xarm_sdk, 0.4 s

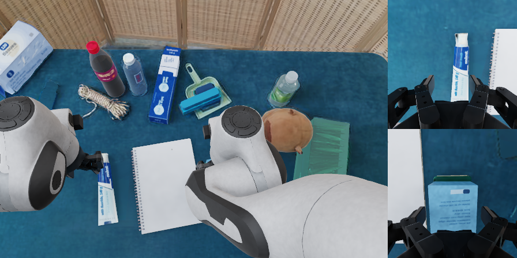R 461 -71 80, 1 0 -100, 25 -97 0, 85. L 422 289 131, 1 0 -100, 25 -97 0, 55. Camera 233 1 855, 41 2 -91, 7 -100 1
right.set_servo_cartesian([461.0, -70.7, 79.9, 179.7, -0.8, 14.6])
right.set_gripper_position(849)
left.set_servo_cartesian([422.2, 289.0, 131.3, 179.9, -0.4, 14.2])
left.set_gripper_position(551)

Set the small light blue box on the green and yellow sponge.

right.set_servo_cartesian([439.6, -71.7, 150.5, 179.9, -0.5, 14.7])
left.set_servo_cartesian([422.2, 289.0, 131.2, 180.0, -0.4, 14.2])
left.set_gripper_position(554)
